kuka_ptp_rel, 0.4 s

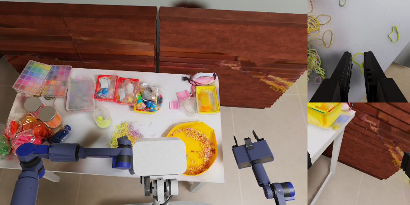R joints -84 67 106 -133 20 28 -11, 434 -425 99, 92 1 -38, 14 -94 31, 82. L joints -21 80 2 -102 -64 89 -24, 351 114 60, 1 1 -100, -93 -36 -2, 10. Camera 79 13 1216, 44 -1 -90, -4 -100 0

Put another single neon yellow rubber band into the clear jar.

L: PTP_REL {A1 -2.53, A2 -1.26, A3 -2.73, A4 6.44, A5 -2.18, A6 0.62, A7 8.38}
L: GRIP(0.0)
